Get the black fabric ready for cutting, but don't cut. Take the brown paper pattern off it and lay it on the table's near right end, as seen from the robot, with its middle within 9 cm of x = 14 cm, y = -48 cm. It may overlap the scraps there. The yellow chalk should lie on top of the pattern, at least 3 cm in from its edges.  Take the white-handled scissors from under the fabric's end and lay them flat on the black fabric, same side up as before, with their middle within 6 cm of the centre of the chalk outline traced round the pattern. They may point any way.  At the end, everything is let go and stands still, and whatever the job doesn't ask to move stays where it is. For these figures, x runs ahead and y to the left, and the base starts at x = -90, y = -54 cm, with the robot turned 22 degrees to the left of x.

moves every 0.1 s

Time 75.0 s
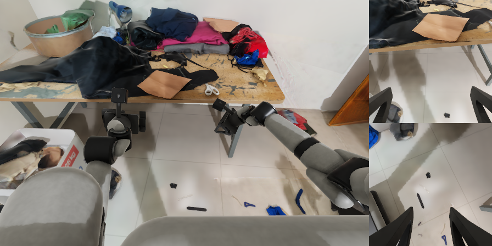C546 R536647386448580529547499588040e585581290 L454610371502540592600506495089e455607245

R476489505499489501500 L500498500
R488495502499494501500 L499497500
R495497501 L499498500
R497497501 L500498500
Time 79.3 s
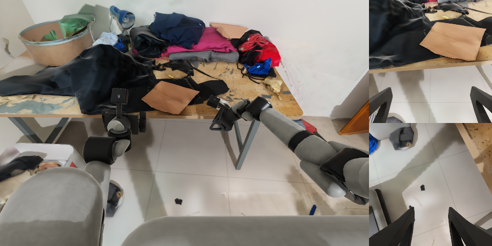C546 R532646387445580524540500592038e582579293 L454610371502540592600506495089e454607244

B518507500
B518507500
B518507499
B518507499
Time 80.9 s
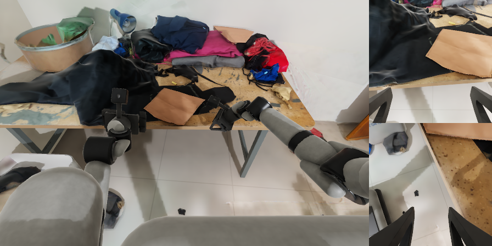C546 R532646387445580524540500592038e582579293 L454610371502540592600506495089e454607244

B518507500
B518507499
B518507500
B518507500
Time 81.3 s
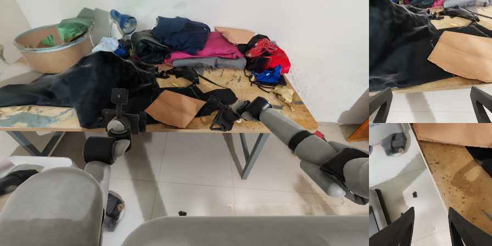C546 R532646387445580524540500592038e582579293 L454610371502540592600506495089e454607244

B518507499
B518508499
B518508500
B518508500
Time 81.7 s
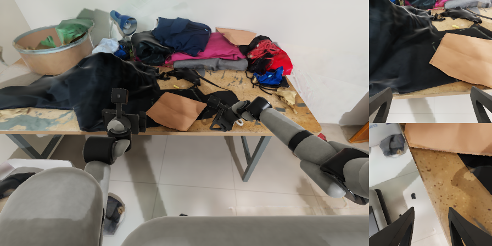C546 R532646387445580524540500592038e582579293 L454610371502540592600506495089e454607244

B518507500
B517507499
B517507499
B517507500
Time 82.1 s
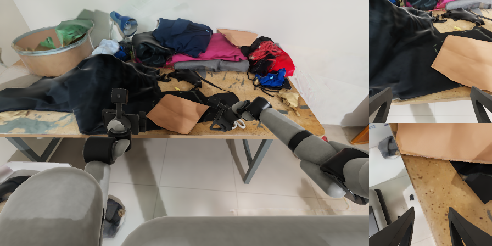C546 R532646387445580524540500592038e582579293 L454610371502540592600506495089e454607244

B518507500
B518507499
B518507499
B518507500
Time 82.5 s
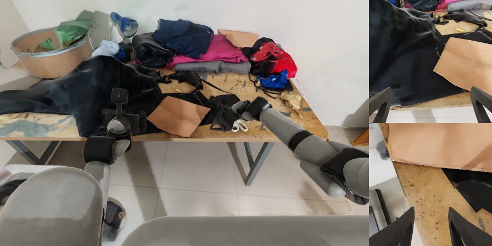C546 R532646387445580524540500592038e582579293 L454610371502540592600506495089e454607244

B518507500
B518508500
B518508500
B518508499
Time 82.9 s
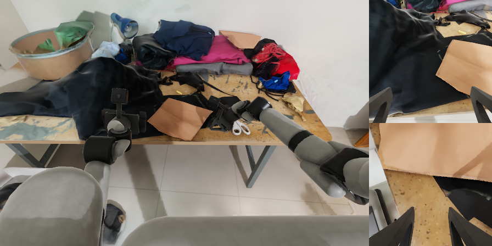C546 R532646387445580524540500592038e582579293 L454610371502540592600506495089e454607244

B518507499
B518507500
B518507500
B518507499
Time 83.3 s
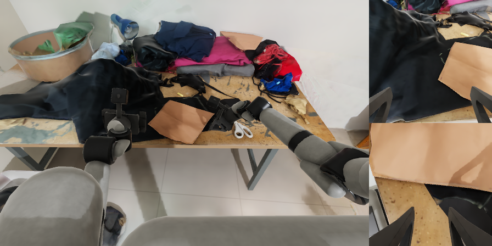C546 R532646387445580524540500592038e582579293 L454610371502540592600506495089e454607244

B518507500
B518507500
B518507499
B518507499
